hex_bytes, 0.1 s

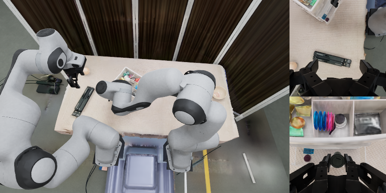R -137 948 468, 21 94 28, 81 0 -59, 27. L -364 743 481, 6 100 -4, -7 -3 -100, 85. Camera 1119, 1 89 46, 100 -1 0

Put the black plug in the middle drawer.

7EC7FF871800800800FFD800800800800800800000
